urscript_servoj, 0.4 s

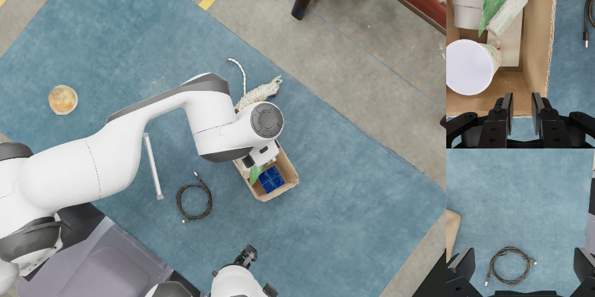R joints 1 -41 -1 -152 0 112 44, 337 -247 311, 2 1 -100, -100 -2 -2, 85. L joints -16 32 -16 -86 13 107 28, 594 -43 200, -10 13 -99, -95 28 13, 18. Camera 489 -91 1307, 5 4 -100, 64 -77 0
servoj([0.0146, -0.7113, -0.0097, -2.6549, 0.0035, 1.9615, 0.7670]) # right
rq_move(0) # right
servoj([-0.2706, 0.5560, -0.2741, -1.4952, 0.2233, 1.8716, 0.4856]) # left
rq_move(202) # left

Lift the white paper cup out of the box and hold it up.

servoj([-0.3056, 0.6467, -0.2668, -1.3525, 0.2478, 1.8129, 0.4894]) # left
rq_move(200) # left
